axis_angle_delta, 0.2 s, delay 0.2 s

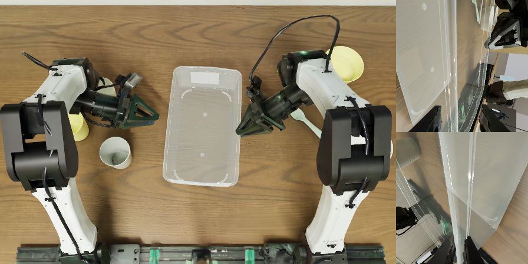R 301 -100 107, -35 72 -60, -7 -66 -74, 9. L 330 123 122, -12 -92 -37, 0 -38 93, 32. Camera 35 16 889, 32 -1 -95, 0 -100 1

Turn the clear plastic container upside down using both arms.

right position: 0.0 0.0 -0.1; rotation: 0.89 -0.37 0.27 0.7; gripper: 2.8
left position: 0.1 -0.5 -0.4; rotation: 0.10 -0.86 0.50 0.7
